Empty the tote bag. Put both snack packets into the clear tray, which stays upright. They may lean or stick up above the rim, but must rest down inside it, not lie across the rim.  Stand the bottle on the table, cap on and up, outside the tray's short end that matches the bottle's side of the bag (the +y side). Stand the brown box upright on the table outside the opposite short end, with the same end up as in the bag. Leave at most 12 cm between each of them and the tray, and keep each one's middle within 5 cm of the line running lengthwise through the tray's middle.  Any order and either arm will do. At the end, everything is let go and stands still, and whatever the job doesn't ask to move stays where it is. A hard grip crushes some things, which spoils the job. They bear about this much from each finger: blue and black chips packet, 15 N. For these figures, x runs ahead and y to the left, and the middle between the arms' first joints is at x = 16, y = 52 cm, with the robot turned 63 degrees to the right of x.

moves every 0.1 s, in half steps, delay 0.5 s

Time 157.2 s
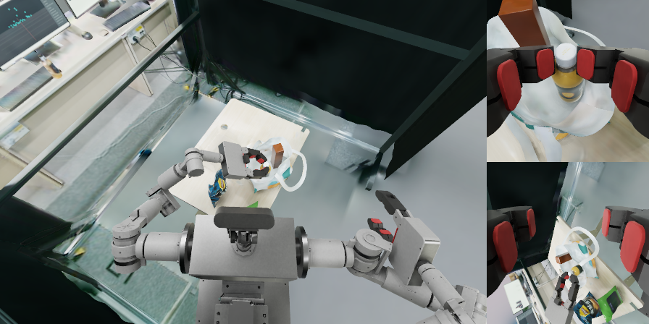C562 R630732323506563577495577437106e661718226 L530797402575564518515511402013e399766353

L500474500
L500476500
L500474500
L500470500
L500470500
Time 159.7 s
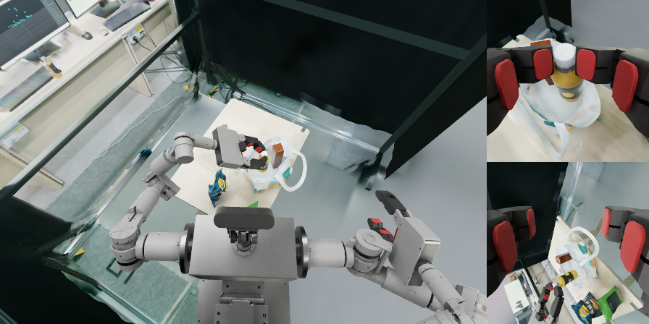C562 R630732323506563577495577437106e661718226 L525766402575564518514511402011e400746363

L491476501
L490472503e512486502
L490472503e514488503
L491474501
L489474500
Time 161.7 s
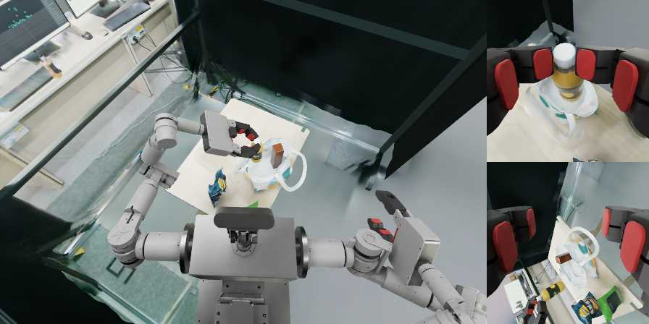C562 R630732323506563577495577437106e661718226 L516743404575564518514511402011e399730367

L325534552493494508500e409508491
L260534548491494507500e377508480
L237522517494498504500e364506464
L239502489500502500500e365502451
L273488466505506498500e381496447
L326480456510506497500e408496450
L397484468508504496500e444498466
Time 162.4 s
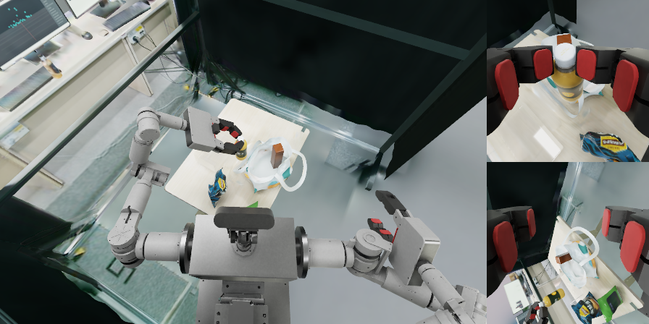C562 R630732323506563577495577437106e661718226 L482748413572568517517507402010e385731364

L463494486e480500486
L495498496
hold
hold
hold
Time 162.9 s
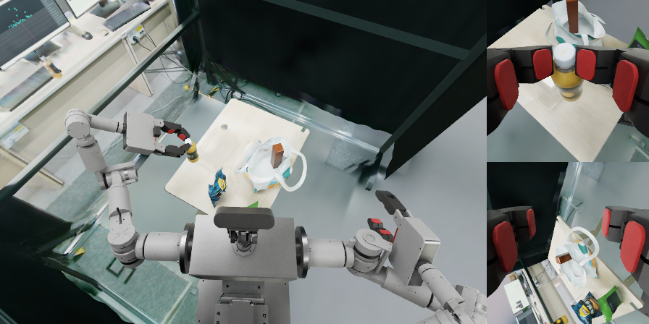C562 R630732323506563577495577437106e661718226 L433746407573566517514511402010e359731354

hold
hold
L501512503e502508501
L504544508e510536497
L506584513502502501500e516568491
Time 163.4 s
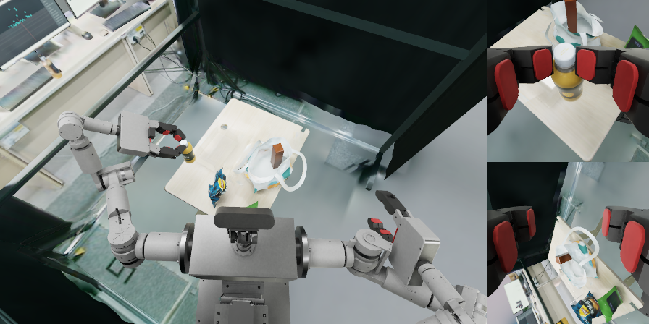C562 R630732323506563577495577437106e661718226 L430746405574565517513511401010e357733352

L506618513e522594482
L502640505e522608470
L500646496e524608458
L494636487e522598453
L492608486497498501500e519576456
L494568487e511546470
L498528495e506520485
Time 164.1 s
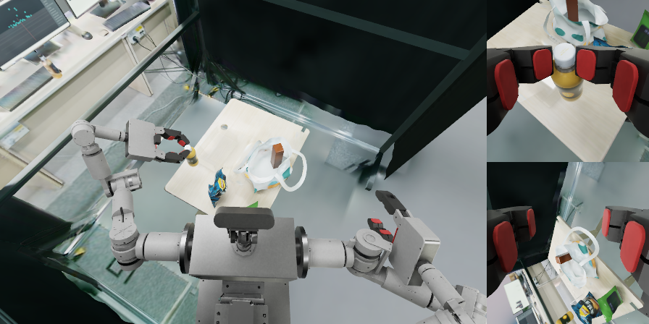C562 R630732323506563577495577437106e661718226 L431768408574565517512513402010e360749349

L500506500
hold
hold
hold
L500512500500498500500
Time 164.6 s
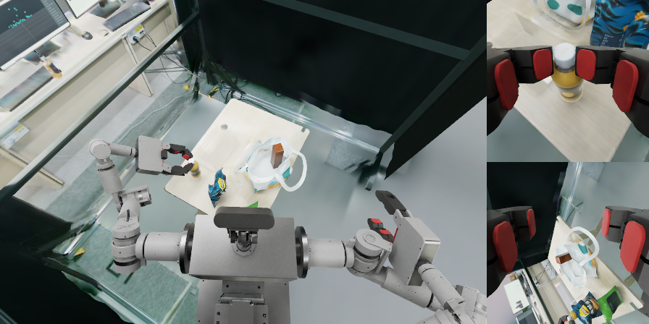C562 R630732323506563577495577437106e661718226 L430791405573566516512511401010e364766341

L500524500
L500522500
L500514500
L500510500
L500510500
L500512500
L500506500501500498540
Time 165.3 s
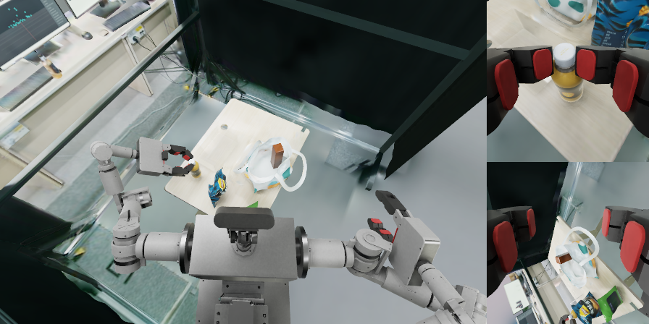C562 R630732323506563577495577437106e661718226 L430794405573566517513511401010e365768339

L500502500501500498540
L500500500500500500540
L500500500499500502540
L500500500500500500540
L498502499500500500525
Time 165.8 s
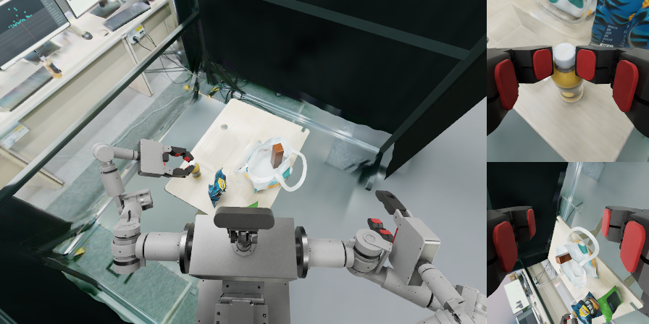C562 R630732323506563577495577437106e661718226 L430797405574565518513511402026e365770338

L500502500500500500509
hold
hold
hold
L496488499
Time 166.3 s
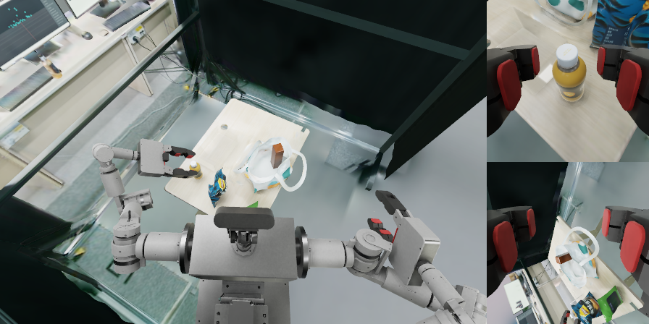C562 R630732323506563577495577437106e661718226 L431796406574565518513512402106e365770338

L493478497
L493474497
L493476497
L492476499
L492474499
L492472499
L493472497
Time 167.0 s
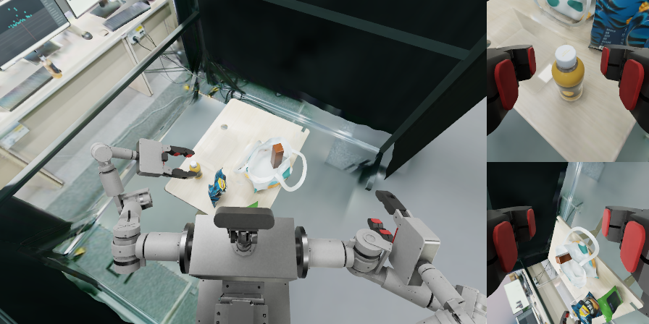C562 R630732323506563577495577437106e661718226 L430794405574565518513512402106e365769338

L493474497
L492474499
L492472499e477480500
L494484498e477486493
L494484498
